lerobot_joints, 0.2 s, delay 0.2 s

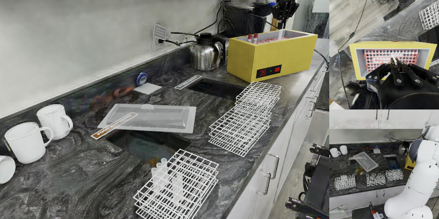R joints -16 18 -23 -96 8 113 -20, 520 -379 218, -2 -1 -100, 37 93 -1, 12. Camera 105 671 414, 66 -57 -49, -68 -73 -7
{"j1.pos": -16.0, "j2.pos": 18.3, "j3.pos": -22.9, "j4.pos": -96.0, "j5.pos": 7.6, "j6.pos": 112.6, "j7.pos": -19.9, "grip.pos": 13}

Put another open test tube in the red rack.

{"j1.pos": -16.3, "j2.pos": 19.6, "j3.pos": -22.8, "j4.pos": -96.1, "j5.pos": 9.0, "j6.pos": 114.4, "j7.pos": -20.4, "grip.pos": 0}
